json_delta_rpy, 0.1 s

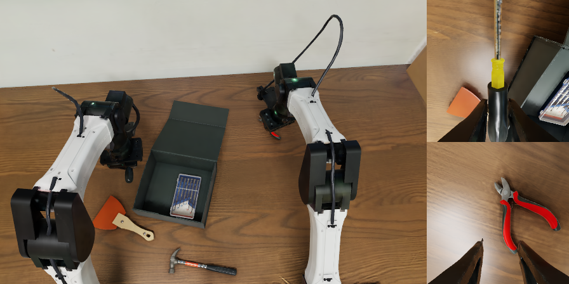R 508 -234 61, 18 7 -98, 36 -93 -1, 36. L 375 200 111, -4 3 -100, 6 -100 -3, 19. Camera 42 -17 870, 46 -3 -89, -7 -100 0

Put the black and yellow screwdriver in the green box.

{"right": {"grip": 0.38}, "left": {"position": {"x": -13.9, "y": -15.2, "z": -1.1}, "rotation": {"roll": 0.4, "pitch": 0.4, "yaw": -3.2}, "grip": 0.05}}
